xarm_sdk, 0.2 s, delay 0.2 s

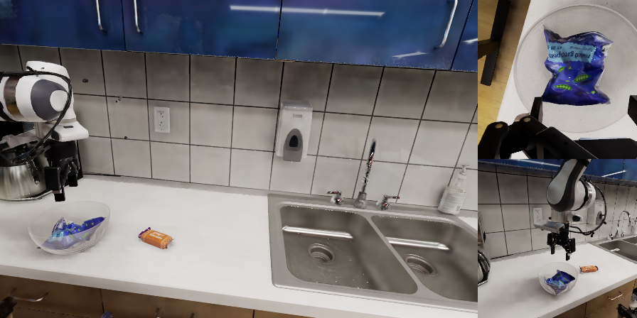R 482 164 171, 0 2 -100, 93 36 0, 87. Camera -72 -358 499, 95 7 -31, 9 -99 6
arm.set_servo_cartesian([482.1, 163.5, 170.9, 179.8, -0.9, 110.9])
arm.set_gripper_position(850)

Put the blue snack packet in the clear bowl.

arm.set_servo_cartesian([474.8, 157.6, 177.7, 180.3, 0.2, 111.0])
